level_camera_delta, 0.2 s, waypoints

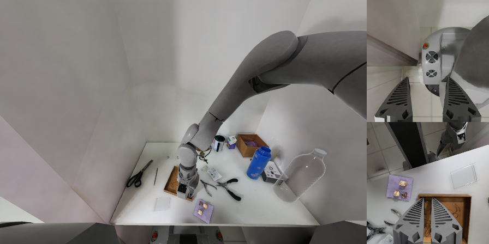R 19 614 296, 0 100 0, -95 0 30, 20. L -201 922 61, 0 98 18, 100 0 0, 119. Base. Camera 631, 0 50 87, 100 0 0

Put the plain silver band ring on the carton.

R500499500500500500496 L500500500500500500500
